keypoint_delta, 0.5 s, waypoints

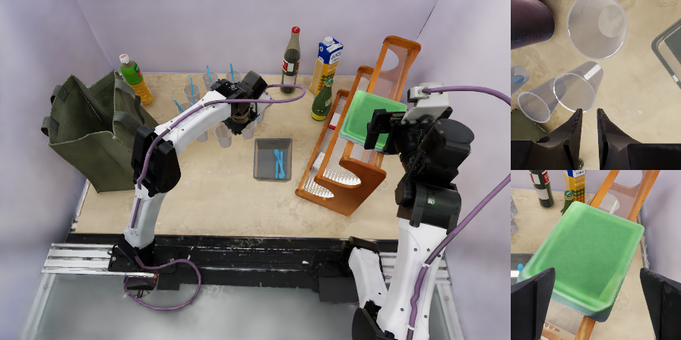R 311 522 391, 5 24 97, 100 -9 -3, 90. L -72 765 557, 0 90 43, 67 32 -67, 15. Camera 890, 0 89 46, 100 0 0

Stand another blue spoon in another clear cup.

R500500500500500500500500500 L595521437525472548512493512
